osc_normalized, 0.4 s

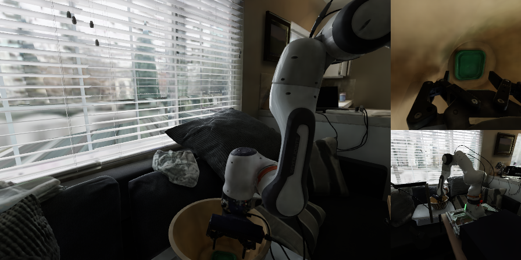R 492 252 -131, 11 6 -99, 89 44 12, 87. Camera 217 695 376, 66 -72 -20, -74 -67 -2

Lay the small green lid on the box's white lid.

[-0.001, -0.001, -0.002, 0.000, 0.000, 0.000, -1.00]
